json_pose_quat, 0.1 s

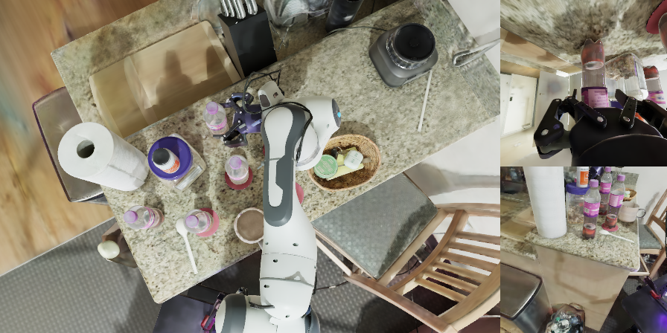R 738 250 125, -14 85 -52, -99 -14 3, 86. Camera 487 80 1079, 16 5 -99, 28 -96 0
{"arm": {"position": [0.738, 0.250, 0.125], "rotation": [0.312, -0.653, 0.575, 0.381], "gripper": 0.086}}

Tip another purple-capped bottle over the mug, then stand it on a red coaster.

{"arm": {"position": [0.740, 0.258, 0.127], "rotation": [0.325, -0.654, 0.568, 0.380]}}
